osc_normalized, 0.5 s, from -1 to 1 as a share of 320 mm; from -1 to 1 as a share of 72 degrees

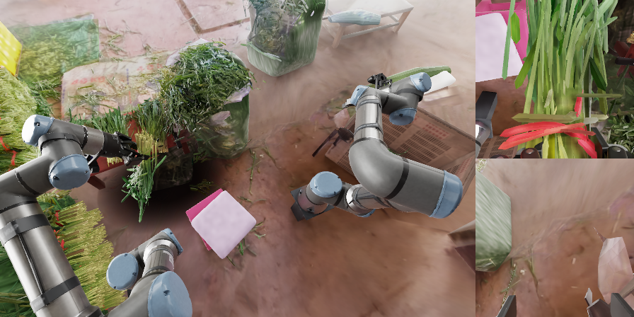R 283 -727 512, 49 22 -85, -23 -90 -37, 88. L 316 218 656, 10 -52 -85, 98 20 0, 46. Camera -183 61 1347, 44 -19 -88, -39 -92 0

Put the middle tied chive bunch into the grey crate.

[0.081, 0.477, 0.115, 0.298, 0.073, -0.159, -1.00, -0.119, -0.416, -0.028, -0.162, -0.023, -0.078, 0.88]
